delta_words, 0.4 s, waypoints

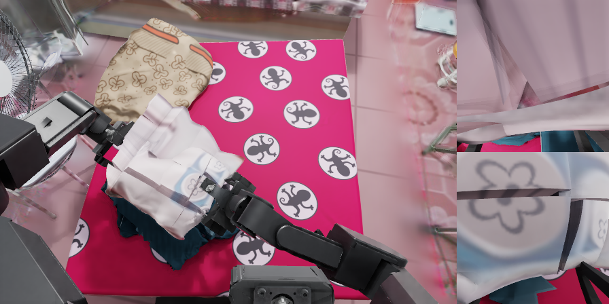R -35 711 238, -51 71 48, 56 -16 82, 95. L -257 712 353, 63 71 -32, -55 12 -83, 87. Camera 849, -1 89 46, 100 1 0

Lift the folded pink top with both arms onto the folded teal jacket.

R left 1 down 22 away 4 tipright 1 close 1 L left 3 down 19 near 2 tipaway 0 open 1
